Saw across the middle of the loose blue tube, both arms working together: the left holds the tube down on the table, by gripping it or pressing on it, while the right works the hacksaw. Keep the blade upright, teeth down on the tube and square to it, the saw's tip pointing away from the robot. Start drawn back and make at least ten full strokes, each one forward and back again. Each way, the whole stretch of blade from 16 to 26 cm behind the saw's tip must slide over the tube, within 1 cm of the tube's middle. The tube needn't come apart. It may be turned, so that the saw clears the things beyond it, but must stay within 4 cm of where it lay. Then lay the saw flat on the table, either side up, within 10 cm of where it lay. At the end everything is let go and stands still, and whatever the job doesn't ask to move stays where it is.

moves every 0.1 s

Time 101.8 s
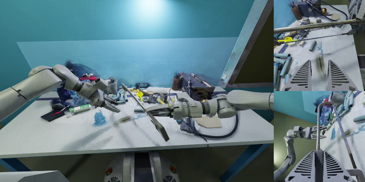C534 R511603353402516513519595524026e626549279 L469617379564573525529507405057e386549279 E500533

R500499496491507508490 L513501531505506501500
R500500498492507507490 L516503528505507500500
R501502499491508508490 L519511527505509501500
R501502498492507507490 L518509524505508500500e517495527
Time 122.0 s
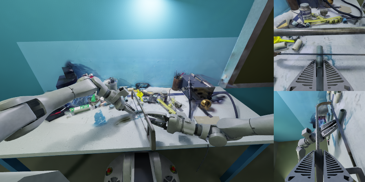C533 R510617359407498536494599490026e621559282 L493643396564575518530498405021e409550307 E500533

R506506477 L498502500
R505506480 L499502500
R503506485 L499502500
R502506489499499499490 L498502500
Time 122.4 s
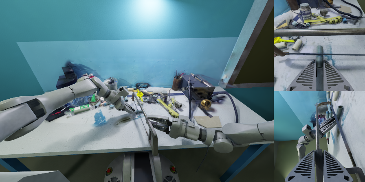C533 R511617354407498536494599491026e623557278 L493643396564575518530498405021e409550307 E500533

R500505495 L498502500
R499504499 L499502500
R497501505 L499502500
R495499511 L498502500
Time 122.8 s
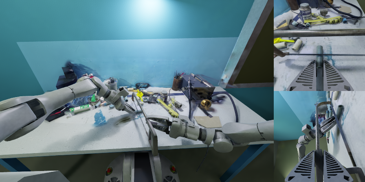C533 R511617354407498535494599490026e623558279 L493643396564575518530498405021e409550307 E500533

R494499519 L498502500
R493501524 L499502500
R492501528 L499502500
R492501529 L498502500
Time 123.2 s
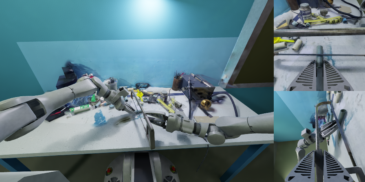C533 R508616363407498536494599490027e619559285 L493643396564575518530498405021e409550307 E500533

R491501531 L499502500
R491501532 L499502500
R491503531 L499502500
R492505528 L499502500
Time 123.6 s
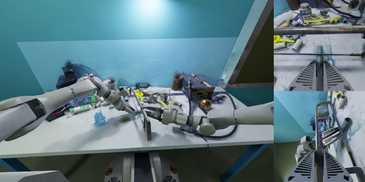C533 R505616376407498536494599490027e612562292 L493643396564575518530498405021e409550307 E500533

R494506518 L499502500
R495506514 L499502499
R496506513 L499502499
R496505513 L499502500
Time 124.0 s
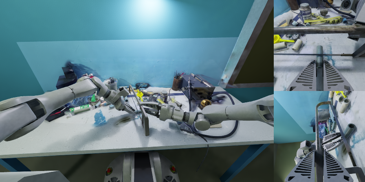C533 R503616382407498535494599490027e607564297 L493643396564575519530498405021e409550307 E500533

R498505508 L499502500
R498505506 L499502499
R499505507 L499502499
R499504507 L499502500
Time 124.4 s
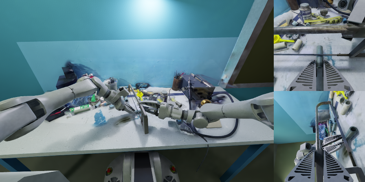C533 R502616385406498535494599490027e604565299 L493643396564575519530498405021e409550307 E500533

R499503506 L499502500
R499503505 L498502499
R500503506 L498502499
R500503507 L499502500
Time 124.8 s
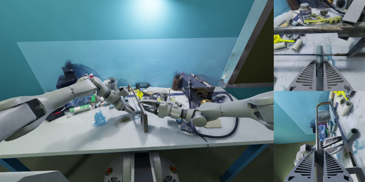C533 R502616387406498535494599490026e602566300 L493643396564575519530498405021e409550307 E500533

R500503504 L499502500
R500504501 L499502500
R500504500 L499502499
R500504500 L499502499
R500500500500500500490 L499502500
L499502500
L499502500
L499502500
L499502499
L499502499
L499502500
L499502500
L499502500
L499502500
L499502499
L499502499
R501500497 L499502500
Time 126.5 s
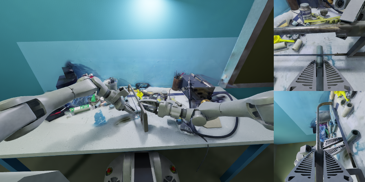C533 R501616388406498535494599490026e602566300 L493643396564575519530498405021e409550307 E500533

R503501495499500499490 L499502500
R505502491 L499502500
R506502488499501499490 L499502499
R507503482 L499502499
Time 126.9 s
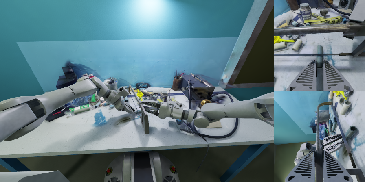C533 R503615383407499536494599489026e607564297 L493643396564575519530498405021e409550307 E500533

R509504479499501498490 L499502500
R509504474 L498502500
R510503471 L498502500
R510502469 L498502500
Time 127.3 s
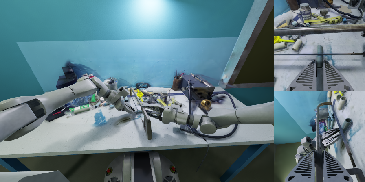C533 R506615373407500537495599488026e615560290 L493643396564575518530498405021e409550307 E500533

R510502468 L499502500
R510501469 L499502500
R509501470 L498502500
R508501473 L498502500
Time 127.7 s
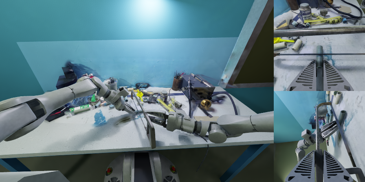C533 R509615361407501536496599488026e622557282 L493643396564575518530498405021e409550307 E500533

R508500475 L499502500
R506501479 L499502500
R505503482 L498502500
R503504487 L498502500
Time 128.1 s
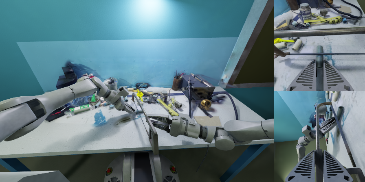C533 R511615354407501537496599489026e625555277 L493643396564575518530498405021e409550307 E500533

R502504490 L499502500
R500503496 L499502500
R498503500 L498502500
R496502506 L498502500
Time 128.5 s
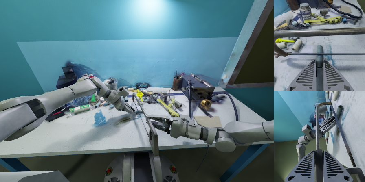C533 R511615353407500537496599489026e625555277 L493643396564575518530498405021e409550307 E500533

R496500512 L499502500
R495499520 L499502500
R494499525 L498502500
R492500528 L498502500
